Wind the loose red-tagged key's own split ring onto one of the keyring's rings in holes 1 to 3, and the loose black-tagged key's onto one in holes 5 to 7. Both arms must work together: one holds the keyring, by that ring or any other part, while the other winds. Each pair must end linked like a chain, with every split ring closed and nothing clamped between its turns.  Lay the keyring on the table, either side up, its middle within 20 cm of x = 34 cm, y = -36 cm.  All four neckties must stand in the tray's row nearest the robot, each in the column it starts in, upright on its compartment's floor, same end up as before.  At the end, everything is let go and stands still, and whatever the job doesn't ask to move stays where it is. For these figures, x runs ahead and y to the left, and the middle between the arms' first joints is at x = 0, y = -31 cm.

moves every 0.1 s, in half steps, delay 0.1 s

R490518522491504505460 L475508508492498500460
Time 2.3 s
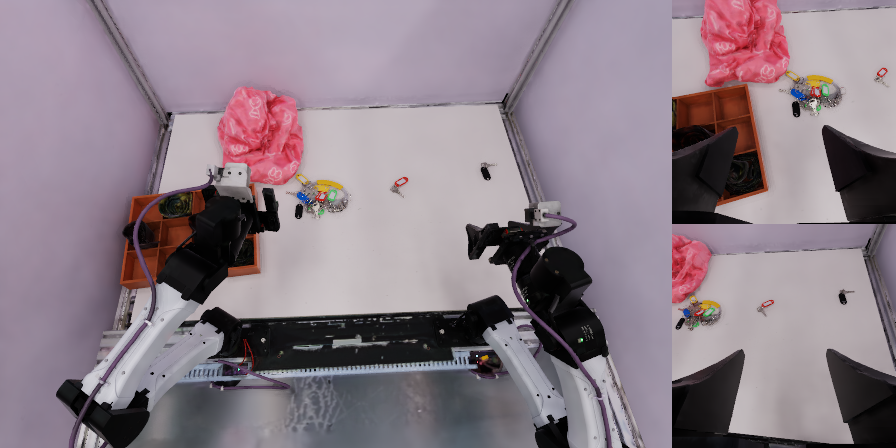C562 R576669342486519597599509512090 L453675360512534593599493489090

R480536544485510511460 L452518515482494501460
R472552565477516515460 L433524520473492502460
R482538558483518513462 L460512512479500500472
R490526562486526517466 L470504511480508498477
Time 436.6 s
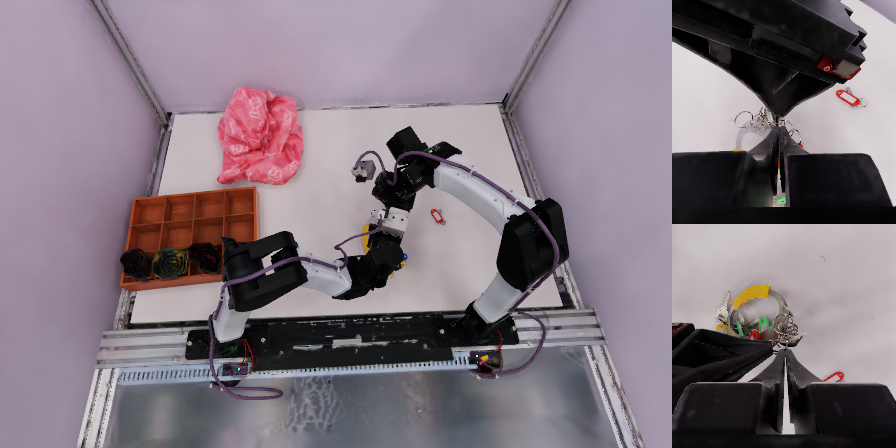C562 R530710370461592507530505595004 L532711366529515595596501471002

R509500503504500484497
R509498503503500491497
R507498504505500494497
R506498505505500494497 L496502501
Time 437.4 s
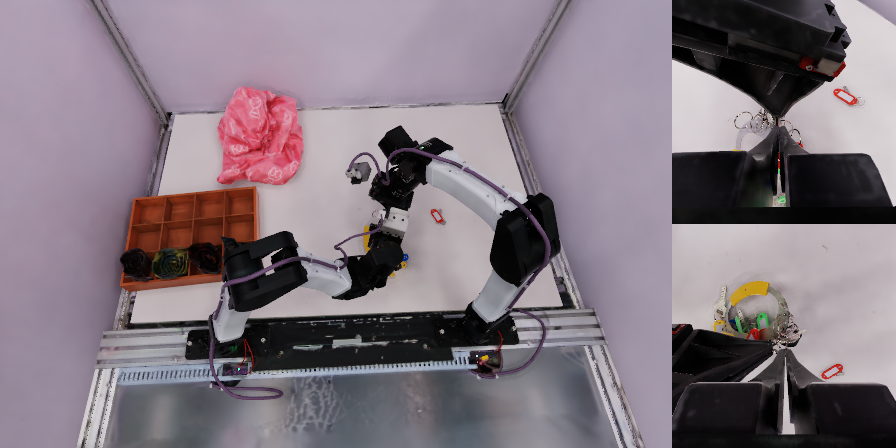C562 R530710369466594507530504595004 L532711366530515594595501469002

R506498505 L496502501
R506498505 L496502501
R506498505 L496502501
R506498505 L496502501
R505498503501500491497 L496502501
R505498503500500485497 L496502501
R507496502497500478497 L496502501
R507500502492500475497 L494504500
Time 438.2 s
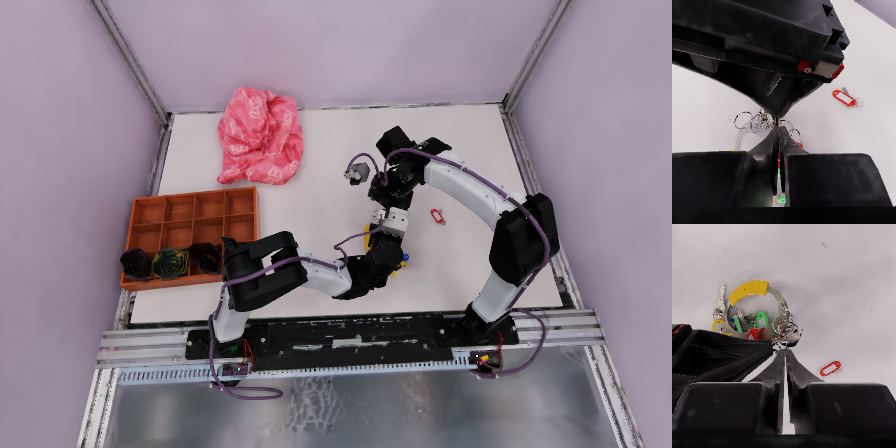C562 R531709369471595507530502595004 L533710366530515594595500469002

R508502500491502471497 L494506500
R510502497491502469497 L494506500
R511500496490502467497 L496506499
R513500496489502466497 L496508499
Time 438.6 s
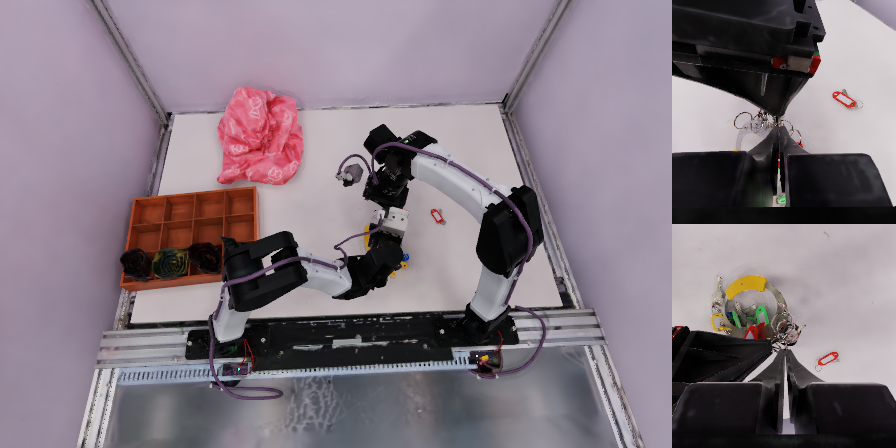C562 R530709370484599503529502596004 L532710366530514594595500470002

R517500493489502464497 L496508499
R518500490489502464497 L498508499
R520498490489502464497 L498506499
R522498489488504466497 L498506499
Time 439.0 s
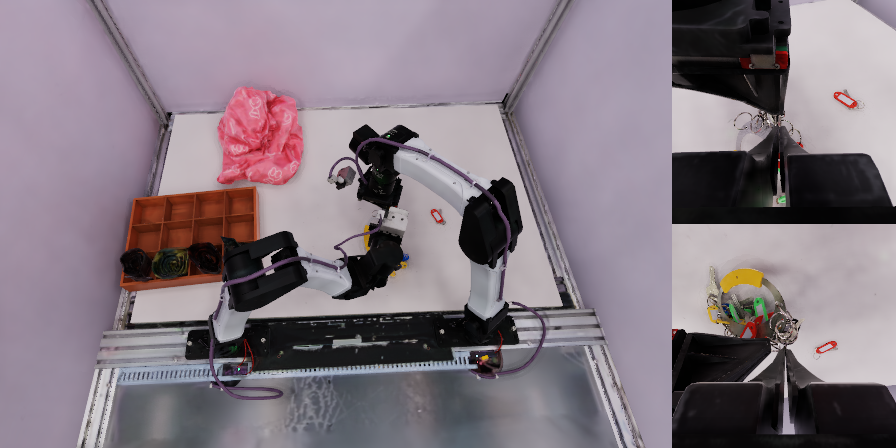C562 R530710370498600499529501596003 L532710366529514595596500470002

R521496487488504468497 L498506499
R523496487489502470497 L499506498
R522494489492502475497 L499504498
R522494489494502481498 L499504498
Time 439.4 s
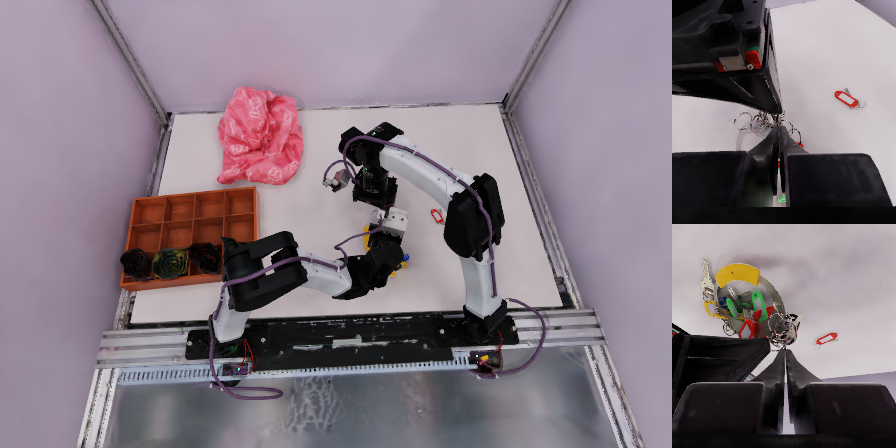C562 R530710370509600496530501595003 L532710366529515595596501470002

R522492489496502487498
R522492489496502489498
R522492489496502489498
R520492490496502489498
R520492490496500489498
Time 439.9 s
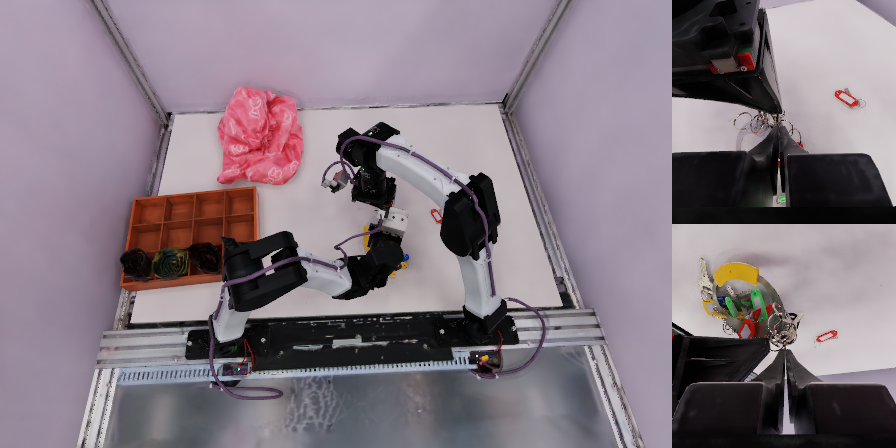C562 R530710370510599496530501595003 L532710366529515594595501470002

R520492490495500489498
R518494490495500491498 L498504501
R516496491496500493498 L496506501
R514496491496500495498 L494506502
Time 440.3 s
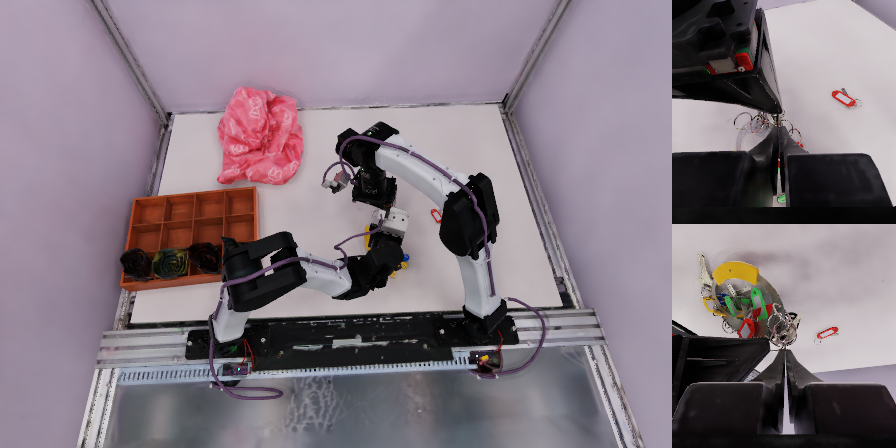C562 R531710370512599495531501595003 L533710365531515594595500469002

R513498494496500495498 L495506504
R511498495 L493506504
R509498495 L493506504
R509498495 L493506504
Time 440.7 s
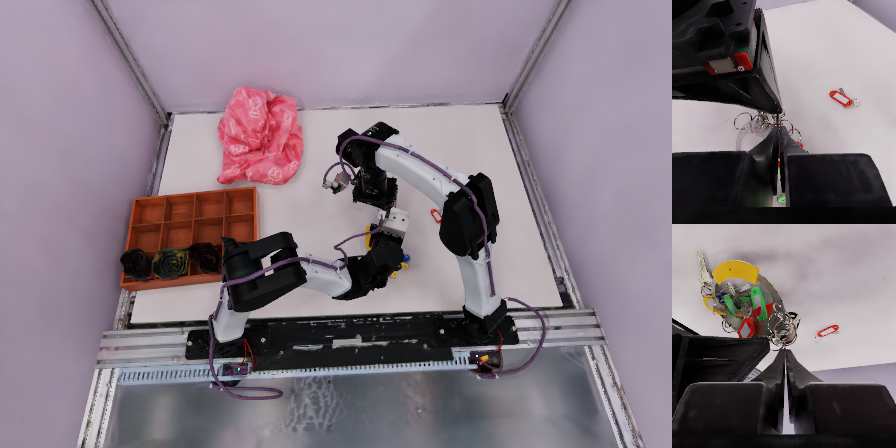C562 R531710369513599495531501595003 L533710365532514594595499468002

R507498496 L493506504
R507498496 L491506505
R507498496 L491506505
R505498496 L491506505
R505500496 L491506505
R505500496 L491506505
R503500497 L491506505501496504499
L491506505501496504499
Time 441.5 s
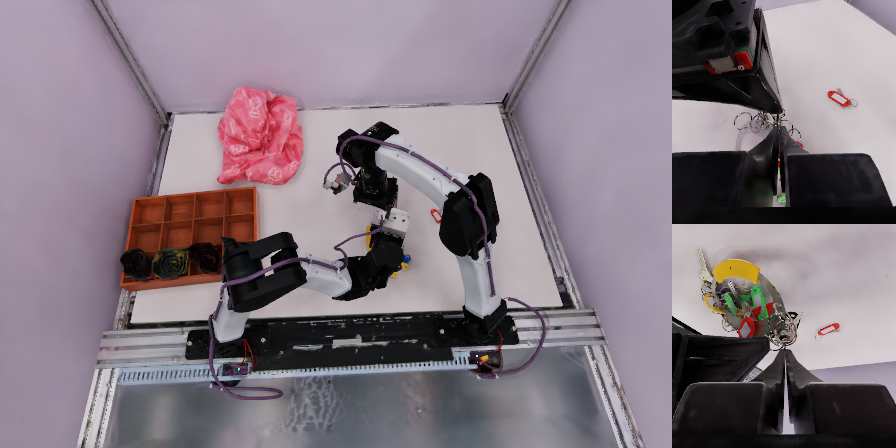C562 R532709369514599494531501595003 L534709365532514594595499468002

L489506505501496504499
R505500496 L490508507504496511499
R505500496 L491508505505496517499
R507500496 L493508504507496523499
R508500493 L493508504509496529499
R511500495 L494508506510494533499
R510500493 L492508507511492534499
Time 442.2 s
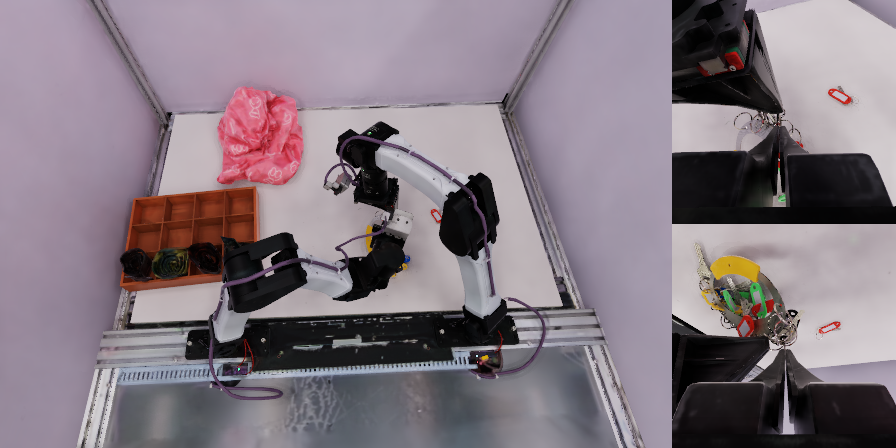C562 R533709369515599494531501595003 L534709364533514593594506466002

R510500491 L490510507511492534499
R508498491 L486508509511490534499
R502494493502500506498 L483506512510488526499
R501492496504500507498 L481504512508488520499
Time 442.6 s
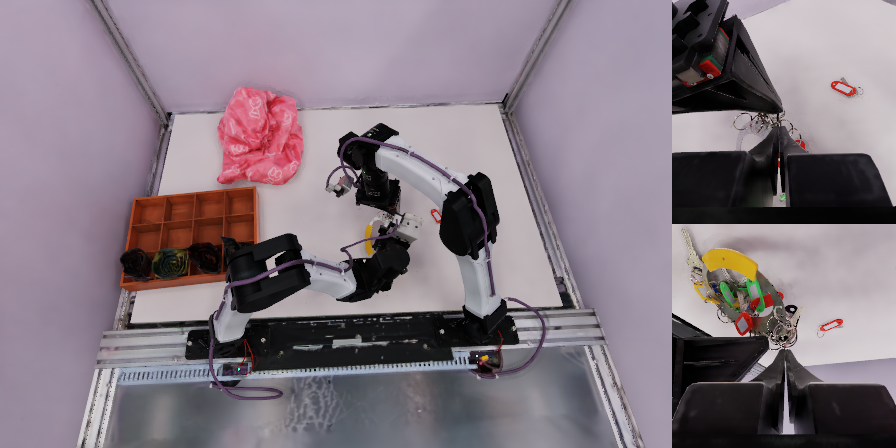C562 R534710368518598492531502595003 L535710364533516593592519464002

R499490496504500507498 L481504512507488515499
R499490496504500507498 L483504512505486511499
R498490499504500507498 L481504512505486509499
R498490499504500507498 L481504512505486509499
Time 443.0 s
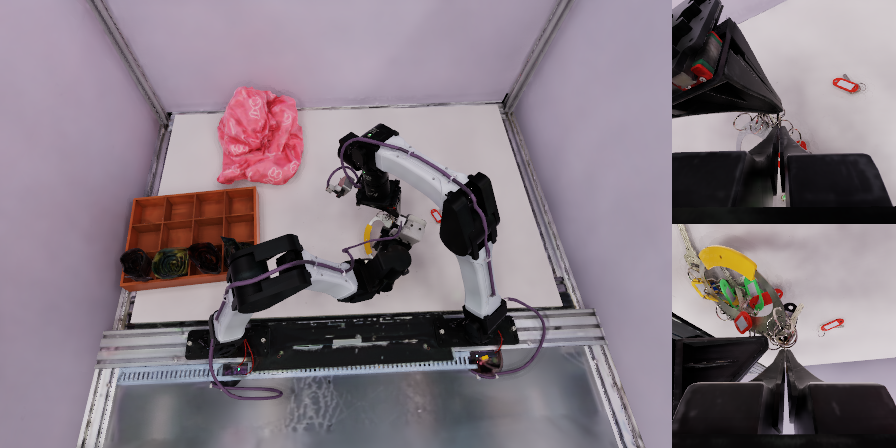C562 R534710368518598492531502595003 L535710363533515593591521464002

R497492497504500507498 L481504512504486507499
R497492497504500507498 L481504512504486507499
R498492499502500508498 L480506510504488505499
R497494497 L482506510501490504499
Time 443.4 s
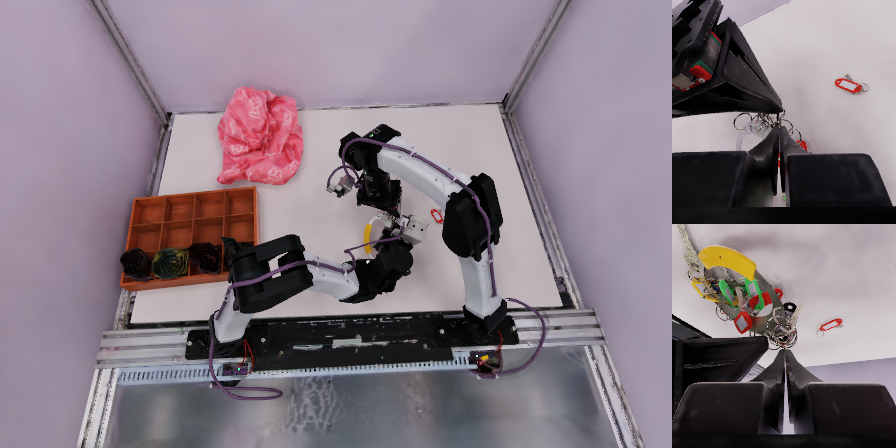C562 R534710368516599495530500595003 L535710364531514594591524466002

R499498496 L484508509501492502499
R498500494 L483510507499492502499
R498500494 L483510507499492502499
R498502494 L483510507499492502499
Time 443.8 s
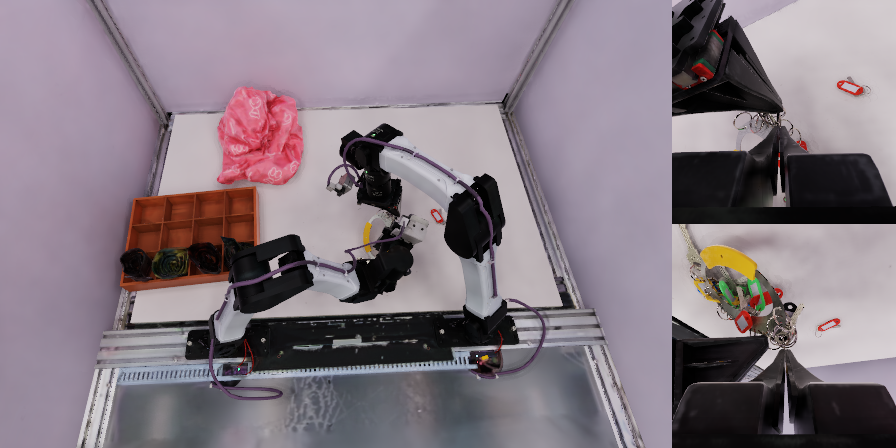C562 R534709368515599496530500595003 L535709364531514594591524467002

R498502494 L483510507499492502499
R498500494 L483510507499492502499
R498502494 L483510507499492502499
R498502494 L483510507499492502499
R499500496 L483510507499492502499
R500502494 L485510507503492510499
R500504492 L485510507505492517499
R501504491 L485510507508492525499
R501504489 L486510509509492529499
R499504490 L484510509509492531499
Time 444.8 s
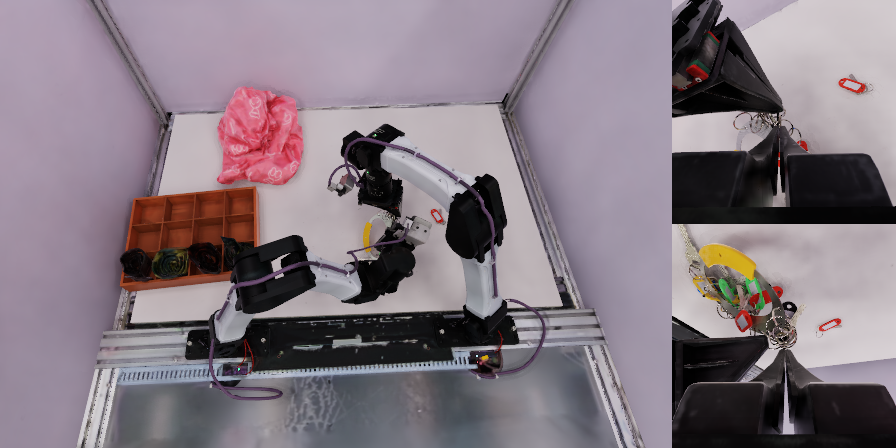C562 R535709368515599495531500595003 L536710364529513595589531468002

R498504488 L484508509509492531499
R498504488 L484508509508494533499
R500504485 L484508509510494533499
R498504486 L484508509508494525499
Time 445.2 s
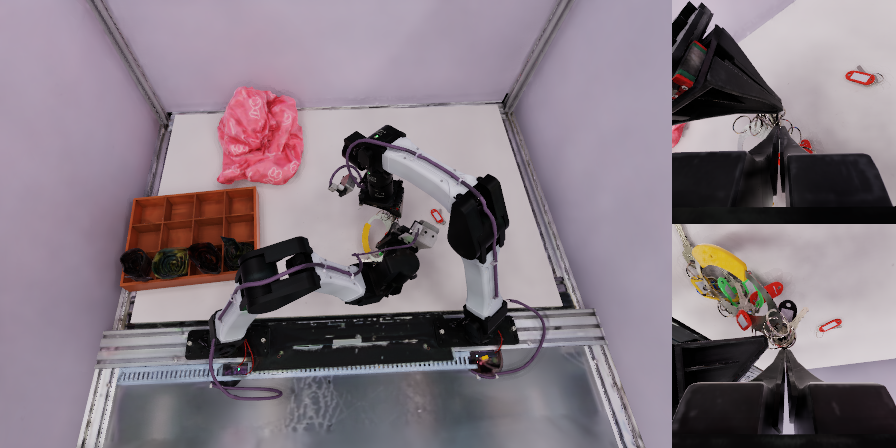C562 R535710368514599496531499595003 L536710363528513595584544469002

R498504486 L484508509505492517499
R498502488 L482508510501492510499
R496502489 L482508510502492506499
R498502488 L482508510501492504499
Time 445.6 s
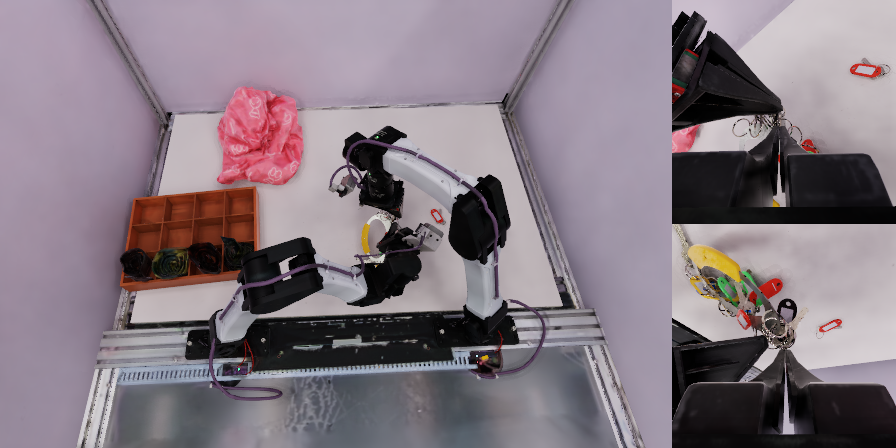C562 R535710368514599496531499595003 L536710363527513595581550470002

R498502488 L484506509501492502499
R498502488 L482508510501492502499
R498502488 L482508510501492502499
R498502488 L484508509501492502499
R498502488 L482508510501492502499
R498502488 L484508509501492502499
R498502488 L484508509501492502499
R498502488 L484508509501492502499
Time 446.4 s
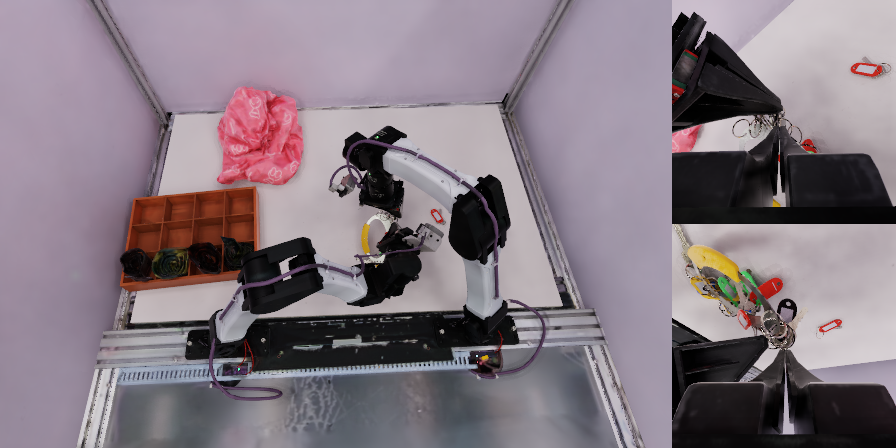C562 R535710368514599496531499595003 L536710363527513595581551470002

R498502488 L484508509501492502499
R498502488 L484508509500492500499
R496502489 L482508510498492494499
R493504492 L482508510494492487499
R492504494 L482506510492492480499
R490504495 L482506510490492474499
R489504497 L482504510489492470499
R487504500 L482504510488494468499
R484506503 L481504512488496466499
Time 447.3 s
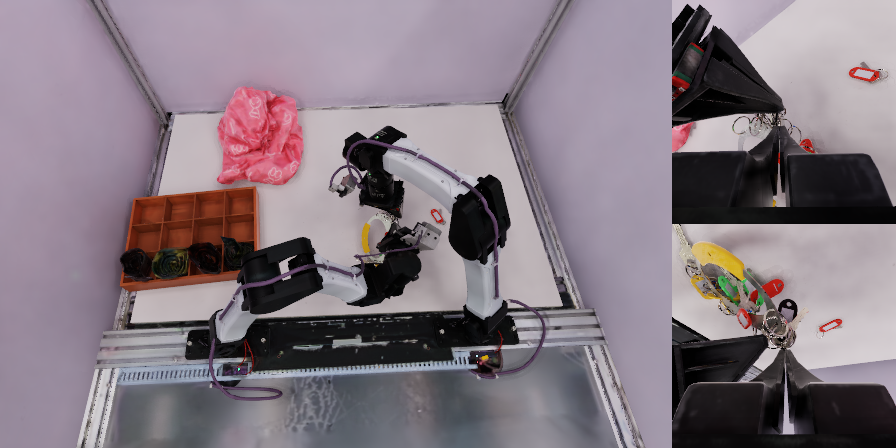C562 R535710367514599496531500595003 L536710363526513596586542471002

R483506505 L481504512488496466499
R481508508 L481506512488498466499
R483510507 L485506511486500467499
R485512507496500495498 L488508510486502467499
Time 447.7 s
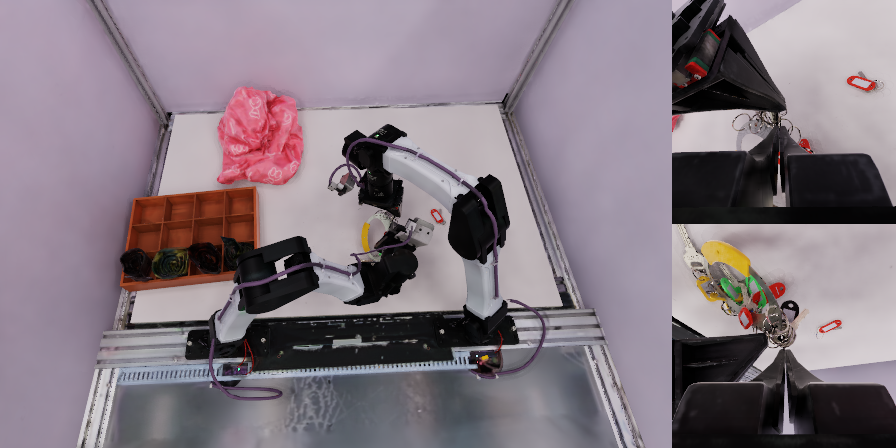C562 R534709368512599496531500595003 L534710364526512596591530472002

R486512509 L490506507486502467499
R485512507 L492506507488504474499
R487512506 L494506506490504480499
R487512506 L494506506492504488499
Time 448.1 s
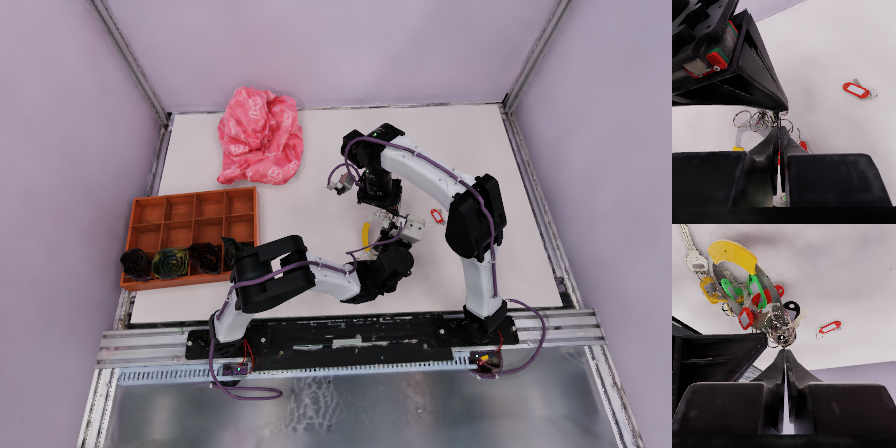C562 R534709368513599495531501595003 L534710364526513596594520472002

R489512505 L495506504493504490499
R487512506 L494506506493504492499
R487512506 L494506506493504492499
R489512505 L495506504494504494499
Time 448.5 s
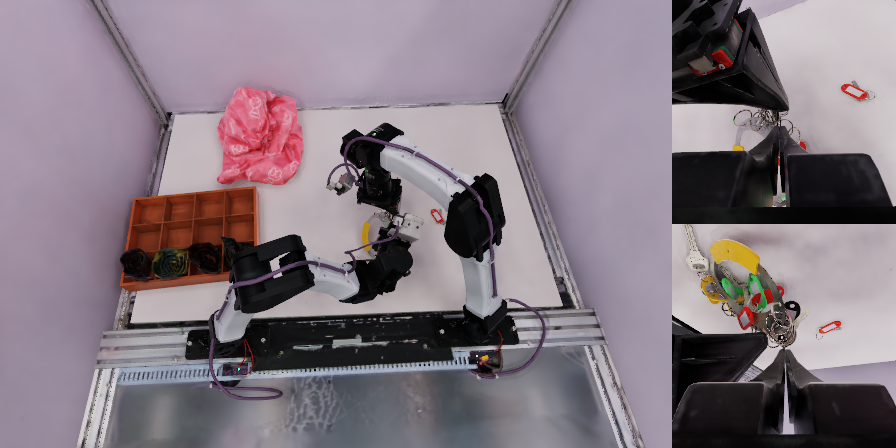C562 R533710369514599494531501595003 L533710365526513596594518472002

R492508502 L499504502496506495499
R496504499 L502500499497506497499
L502496501
L504496501
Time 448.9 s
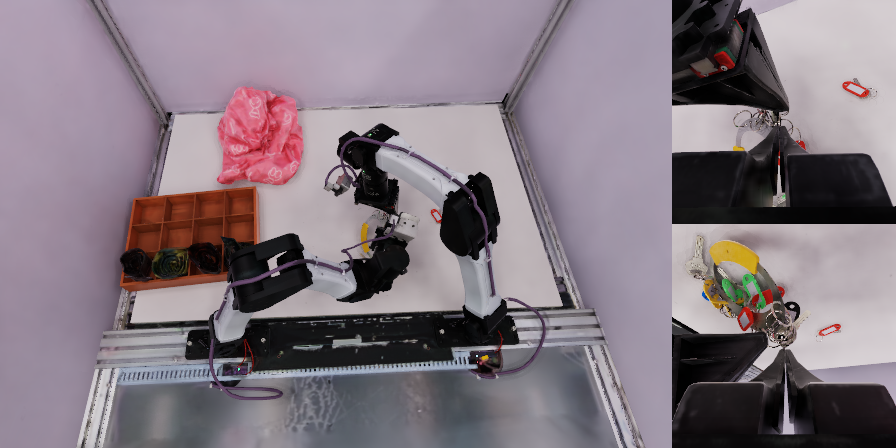C562 R533711369515599494530501595003 L532711365528515595594516470002

L504496501
L504496499
L502496499
L502496499
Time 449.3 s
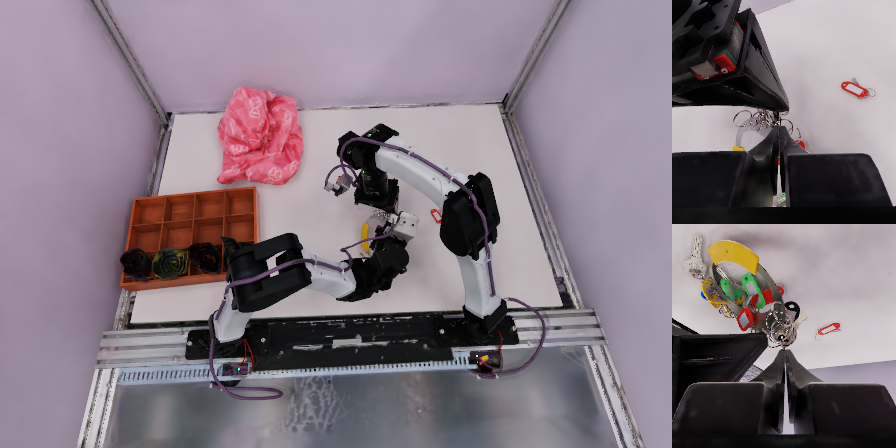C562 R533711369516599495531500595003 L533711365528515595594515470002

L502496499
L502496499
R498502501499500502514 L502496499
R498502501499500502512 L502496499
R498502501499500502511 L502496499
R476508505500500513500 L517488495502504493499
R462514512504500520500 L532478488504508486499
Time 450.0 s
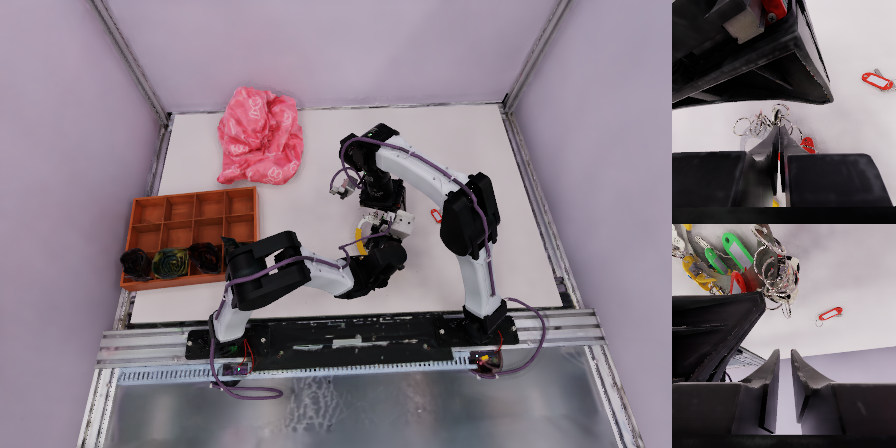C562 R538709368524597493530500595015 L528714367522518596594522474002

R460516512505500522500 L536476487504510484499
R462516512504500520500 L534476488504508484499
R466514511503500518500 L533476490504508484499
R473512508504500513500 L527478494504506486499
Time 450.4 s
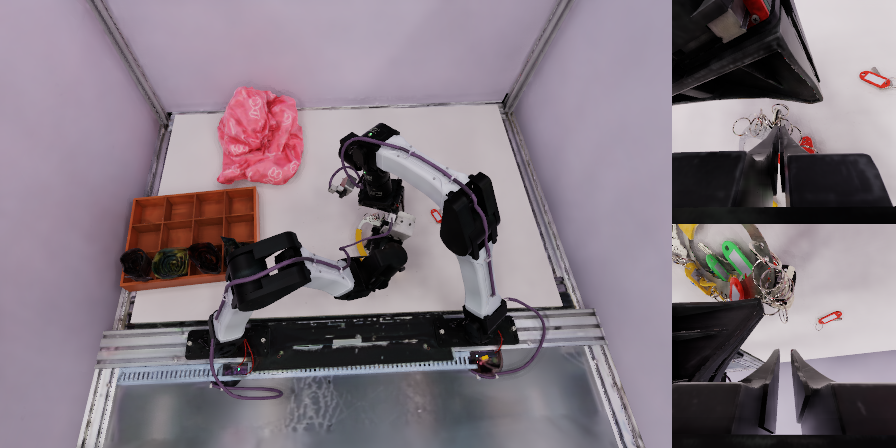C562 R535710368519598493531500595015 L529714366525518595594521472002

R481508508503500510500 L519480500503504489499
R491504505 L514484504501502491499
L508486506502500493499
L506488506
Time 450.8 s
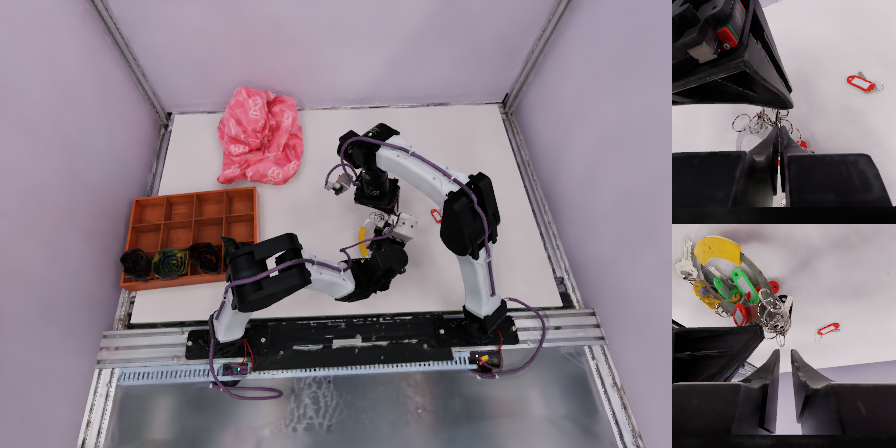C562 R533711370514599495531500595015 L532712365528516595594518470002

R505500496 L502492506
R505500496 L499498504
R505500496 L497502503
R505500496 L497504503
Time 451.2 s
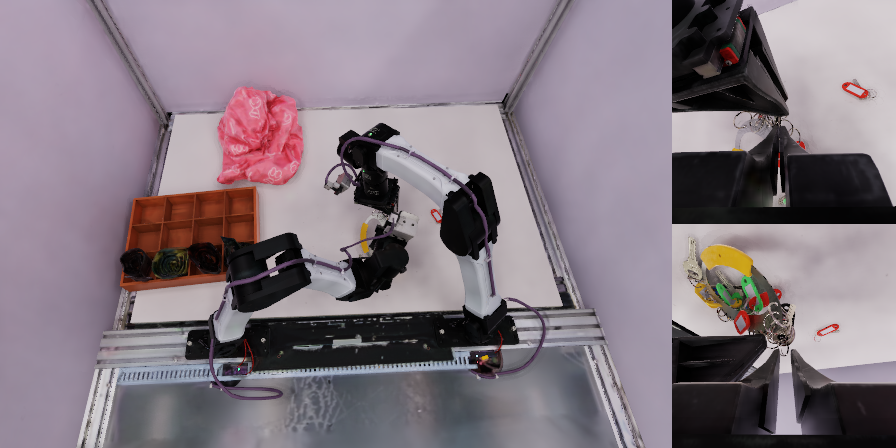C562 R533711370514599495531500595015 L532711365528515595594516470002

R505500496 L497504503
R504500499 L497504503
R504498499 L496504501
L496504501
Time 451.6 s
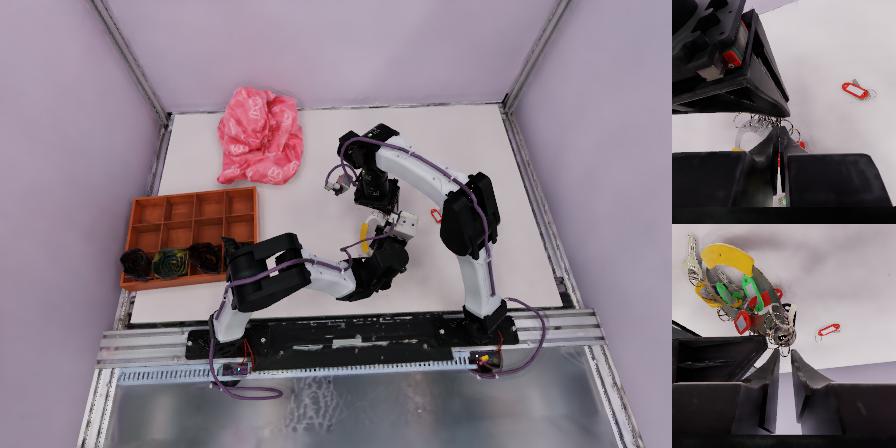C562 R533711369515599494531501595015 L532711365528515595594516470002

L496504501
L496504501
L496504501
L496504501
R501496498 L496502501
R501492498
R502488499
R502484499
R501480502
R497474505
R507470510503500503500
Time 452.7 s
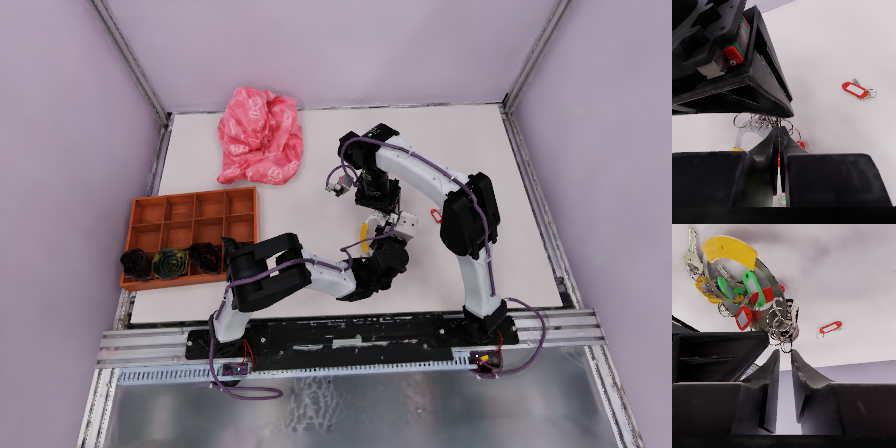C562 R533710369516599493531502595015 L532711365528515595594516470002

R519472513504500507500
R539476517503500510500
R553474522506500513500
R553486517507500515500
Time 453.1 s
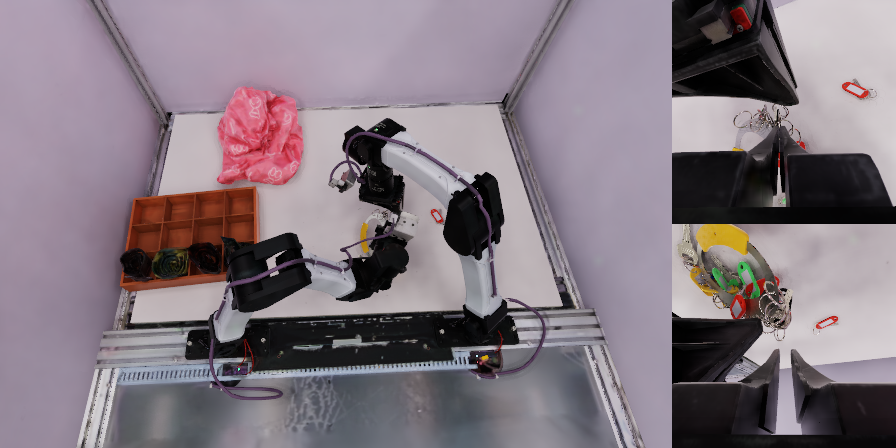C562 R539707370514599494531502595015 L532711365528515595594516470002

R543500516507498515500
R531518512507496515500
R523528514507496515500
R525532513509498516500
